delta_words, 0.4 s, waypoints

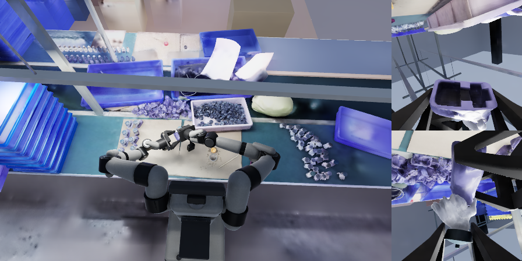R -90 1080 595, -54 56 62, -82 -20 -54, 27. L -104 1139 581, 84 14 53, -50 -17 85, 60. Camera 1290, 0 88 48, 100 0 0

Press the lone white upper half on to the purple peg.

R left 4 down 7 away 1 tipaway 0 close 19 L tipaway 0 close 20
